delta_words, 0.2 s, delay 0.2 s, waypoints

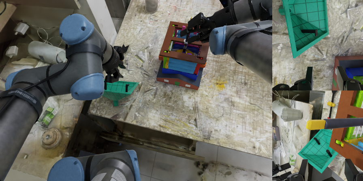R 119 553 452, -80 59 10, 60 80 -2, 48. L -136 599 347, 14 97 17, 25 -20 95, 33. Camera 885, -12 91 40, 99 13 0

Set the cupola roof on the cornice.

R left 7 up 8 near 4 tipnear 5 cw 7 tipleft 4 close 1 L left 15 down 16 near 5 tipaway 0 open 1
